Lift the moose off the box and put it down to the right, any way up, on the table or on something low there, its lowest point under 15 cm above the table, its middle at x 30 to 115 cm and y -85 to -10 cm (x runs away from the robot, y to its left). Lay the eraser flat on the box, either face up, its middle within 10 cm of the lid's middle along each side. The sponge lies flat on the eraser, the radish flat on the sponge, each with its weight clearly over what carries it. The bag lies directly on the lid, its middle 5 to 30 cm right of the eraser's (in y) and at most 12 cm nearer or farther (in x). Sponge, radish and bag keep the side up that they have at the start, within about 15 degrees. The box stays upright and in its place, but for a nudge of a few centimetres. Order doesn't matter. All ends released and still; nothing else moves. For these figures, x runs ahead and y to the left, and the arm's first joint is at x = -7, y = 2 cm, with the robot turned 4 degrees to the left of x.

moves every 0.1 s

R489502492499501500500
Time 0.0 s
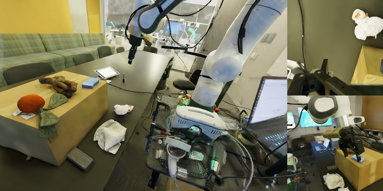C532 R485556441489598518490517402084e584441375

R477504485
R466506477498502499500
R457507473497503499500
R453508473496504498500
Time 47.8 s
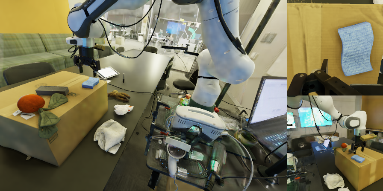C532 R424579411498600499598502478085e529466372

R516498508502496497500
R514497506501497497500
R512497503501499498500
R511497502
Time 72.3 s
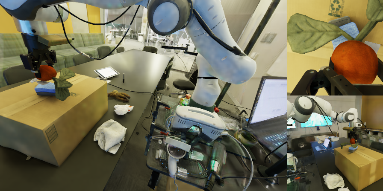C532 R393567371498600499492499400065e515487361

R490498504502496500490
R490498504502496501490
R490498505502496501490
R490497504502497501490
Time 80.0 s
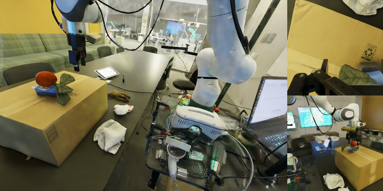C532 R424564395500600501511500401085e535460367

R550503516500489502500
R541502512500491502500
R543502512499491502500
R544502513499490502500
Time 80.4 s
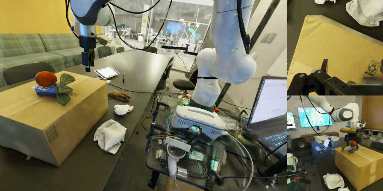C532 R435565401501600501516500401085e542455369

R548503516499489502500
R539502512499490503500
R541501512499490503500
R542502513500490503500
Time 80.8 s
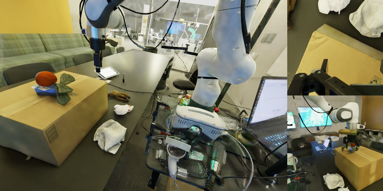C532 R444567406502600500521500402085e547452372

R547503516500489503500
R538502511500491503500
R540501511499490503500
R541501512499490503500
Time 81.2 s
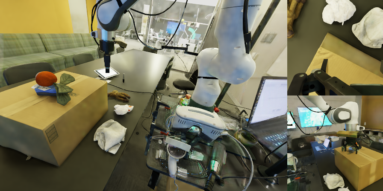C532 R455568413503600500527500404085e554448374

R545502515500489503500
R537501511500490504500
R538502511500490504500
R540502512500489504500
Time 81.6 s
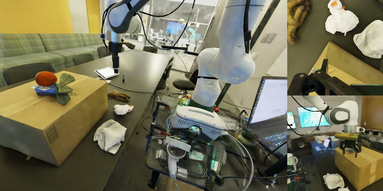C532 R465569419503600500532499405085e560446377

R544503515500489503500
R535502510499490504500
R535505510499490504500
R536509510500489504500
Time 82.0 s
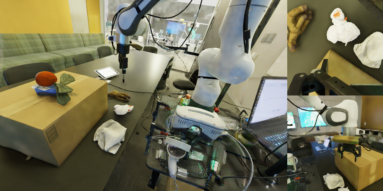C532 R476571425503600500537499407085e566444379

R540514513500488503500
R532511508500489504500
R528518507500490504500
R525524506500491504500
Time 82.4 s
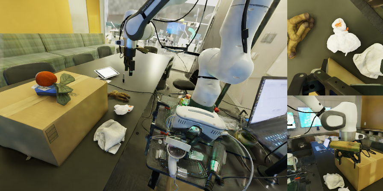C532 R485576430503600500542498409085e568444381

R527532508500491504500
R520526505500492503500
R514533503500494503500
R508539501500495503500
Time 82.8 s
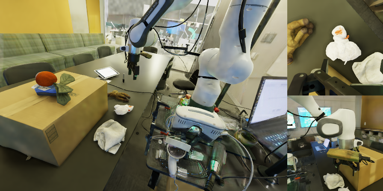C532 R491583433503600500546498411085e566445381

R506547501500496503500
R505539501501496502500
R502542501501496502500
R499543499501496502500
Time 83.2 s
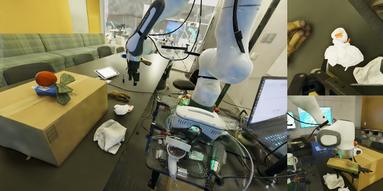C532 R492595433503600499546498411085e556448381

R497548499501496503500
R498538500502497502500
R497540502502497502500
R495542503501497502500
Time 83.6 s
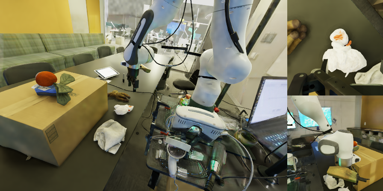C532 R492607432502600499546498411085e546454382

R494546503501497502500
R495537504501497502500
R495539504502496501500
R495538504501496502500
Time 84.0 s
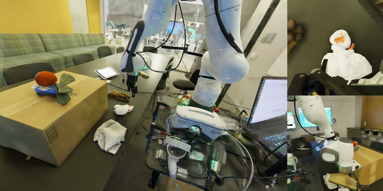C532 R492619432502600499547498412085e537461385

R494536503501497502500
R495534503501497502500
R496526504502497502500
R496521503502497503500
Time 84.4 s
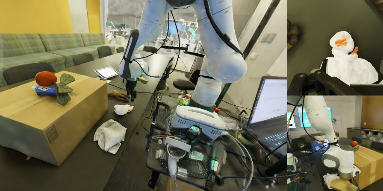C532 R491627432503600499547498412085e531467389

R496517502501497503500
R496514502501497503500
R497512502501497502500
R497510502501497502500
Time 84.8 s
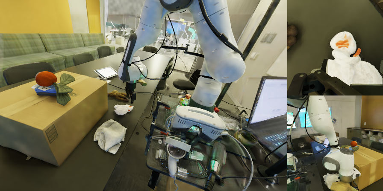C532 R491632432503600499547498412085e529470391

R497510501501497502500
R497510501502498503500
R497509501502498503500
R498506501502497502500
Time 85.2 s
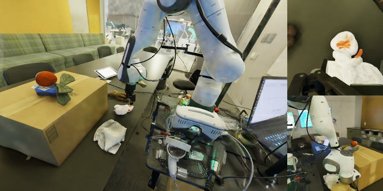C532 R490635432502600499547498412085e527472392

R499503502501497502500
R498500502501497502500
R499499501501497502500
R499499501501497502500
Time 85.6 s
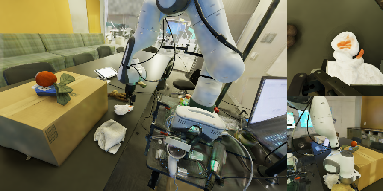C532 R490636433502600499548499412085e527473393

R500499500501498502500
hold
R502499499
R503499499
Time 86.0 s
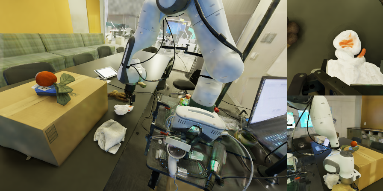C532 R489636433500600500549500413085e527473394

R503499498
R503499498
R502499498
hold
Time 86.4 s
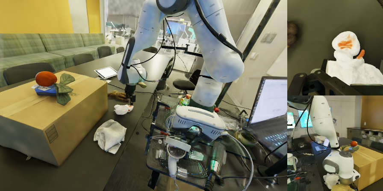C532 R490636433501600500549500413085e527473394

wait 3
R496506500500502500500
R493514501500503500500
R493524501
R493533502
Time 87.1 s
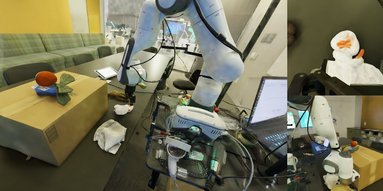C532 R490638432500600500548500412085e526475394

R494531504
R494532505
R493530506
R492528505
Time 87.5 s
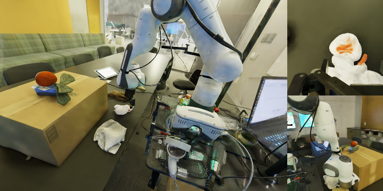C532 R490644432501600500548500412085e524479397

R492524505
R493522504
R493520504
R494519504
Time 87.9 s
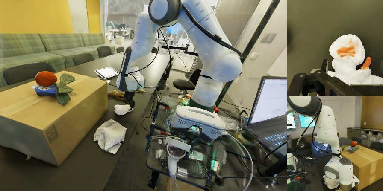C532 R490649432501600500547500412085e522484399

R494518504
R494518504
R494518504
R495515504
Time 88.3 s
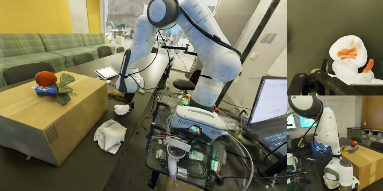C532 R490651432501600500547500412085e521486400

R495512504
R495510504
R495509504
R495508504
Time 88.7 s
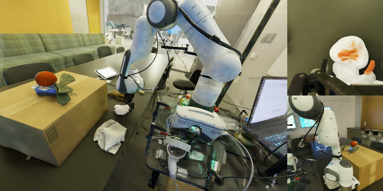C532 R489652432501600500547500412085e521487400

R495508504
R496508503
R497506502
R499504501
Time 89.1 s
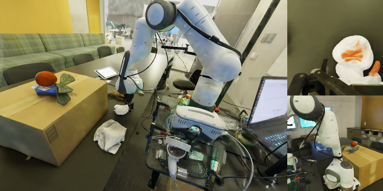C532 R488654433501600500546500411085e520489401

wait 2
R500498499
R500498499
R500498499
R501498500
R501498500
R501498500
R501498500
R501498500
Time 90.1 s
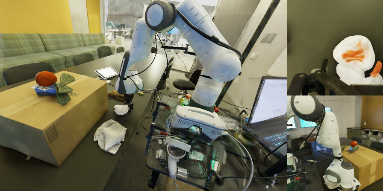C532 R488655433500600500547500412085e520490401

R501498500500500500460
R501498500500500500460
R501498500500500500460
R501498499500500500460
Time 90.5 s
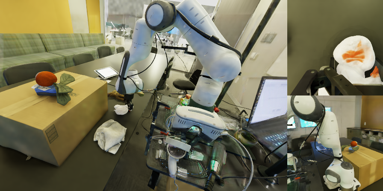C532 R488655433500600500546500411059e520489401

R501498499500500500460
R501498499500500500460
R501499499500500500460
R502499498500500500462
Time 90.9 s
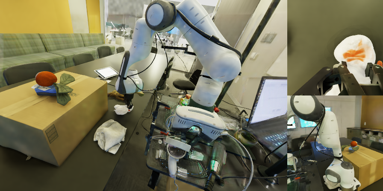C532 R488654433500600500547500412024e520489401

R502499498500500500471
R501499499500500500480
R501500499500500500488
hold
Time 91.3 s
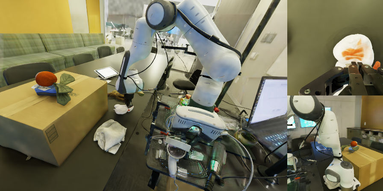C532 R488654433500600500547500412001e520488401

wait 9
R500489500
R501476500
R502454501
R503434500
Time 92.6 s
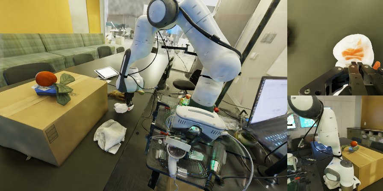C532 R488649434499600502548502412001e522484400

R505419498
R506411493
R507409490498502499499
R508411488497503499499
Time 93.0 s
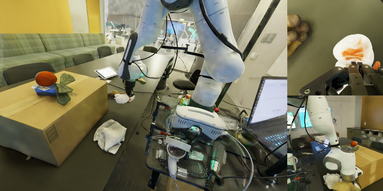C532 R488627437499600503549503413001e532468391

R509413487497503499499
R510414488497503499499
R509415488497503499499
R508415488497503500499
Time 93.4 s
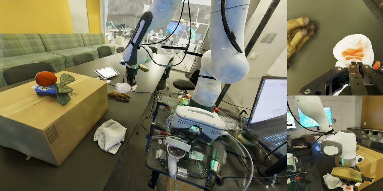C532 R489603437501600502549502413001e548453384

R496419485497503500499
R484423483498503501499
R470443481498503501499
R460462482498502500499
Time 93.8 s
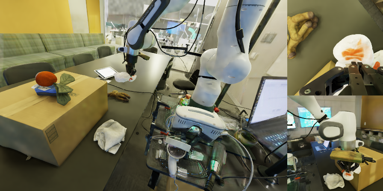C532 R485583433499600501549502413001e563446381

R454478485
R464491491499502498499
R460498492499503497499
R455502491499503498499
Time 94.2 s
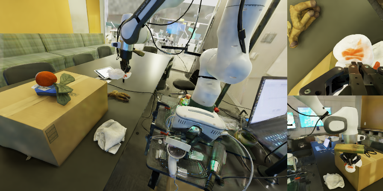C532 R476579430499600501550502413001e561446380

R447502490499503498499
R455502491499503498499
R453502490498503498499
R451502490498503498499
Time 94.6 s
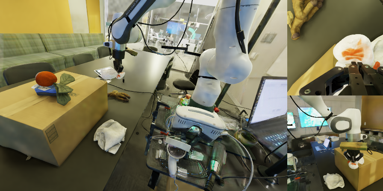C532 R466580428499600502550502414001e554449379

R446501488498503499499
R455501490498503499499
R454502489498502498499
R456502489498502498499
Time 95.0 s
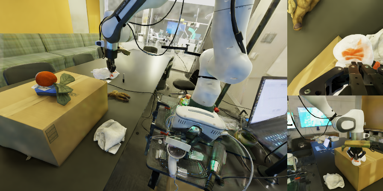C532 R454580426499600502551502414001e546453378

R455501489498503499499
R458501488498503499499
R465501489498503499499
R469501490498503499499
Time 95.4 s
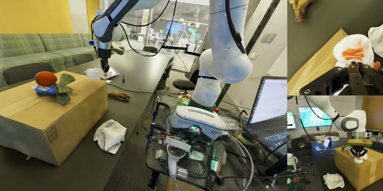C532 R445581424499600502551502414001e540457378

R473500491498503499499
R476499491497503499499
R477499490497503499499
R479499490497503499499
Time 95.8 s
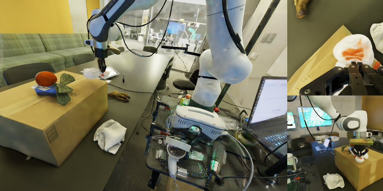C532 R441581424500600502551502414001e537459378

R479500490498502499499
R480500490498502499499
R482500490497503499499
R485500491497503499499
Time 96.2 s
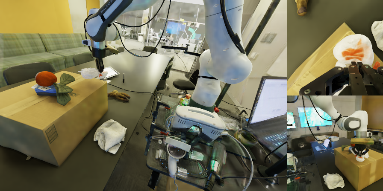C532 R438581423500600502551502414001e536460378

R487499491497503499499
R489499492497503499499
R490499492497503499499
R490499492497503499499
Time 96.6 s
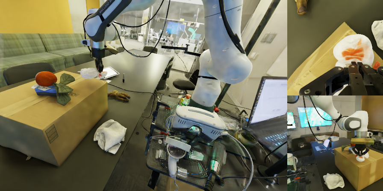C532 R437581423500600502551502414001e535461378

R491499492498503500499
R491499493
R494500495
R497500496
